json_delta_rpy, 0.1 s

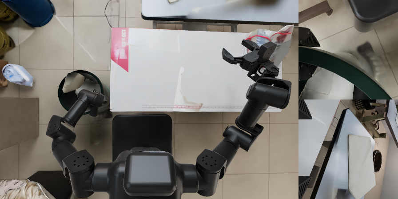R 584 -442 1001, 73 32 -60, 40 -92 0, 108. L 283 334 486, 0 0 -100, 35 94 0, 25. Camera 296 21 1754, 0 -6 -100, 1 -100 6

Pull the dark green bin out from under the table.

{"left": {"position": {"x": 3.7, "y": 9.6, "z": 6.9}, "rotation": {"roll": 0.3, "pitch": 0.1, "yaw": 0.0}, "grip": 0.00}}
